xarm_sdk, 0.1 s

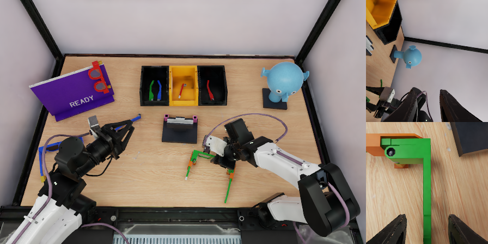R 216 -135 52, 23 45 -87, 96 -27 11, 40. L 219 146 272, 74 -67 -8, 14 4 99, 22. Camera -164 -6 964, 50 -1 -87, 0 -100 1
right.set_servo_cartesian([216.3, -134.8, 52.3, 172.8, -29.2, 77.5])
right.set_gripper_position(365)
left.set_servo_cartesian([218.6, 145.7, 271.9, 94.6, 7.4, 48.4])
left.set_gripper_position(201)

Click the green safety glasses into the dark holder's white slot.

right.set_servo_cartesian([218.1, -135.1, 49.3, 171.8, -29.4, 77.4])
left.set_servo_cartesian([218.8, 146.7, 273.2, 94.4, 7.0, 48.5])
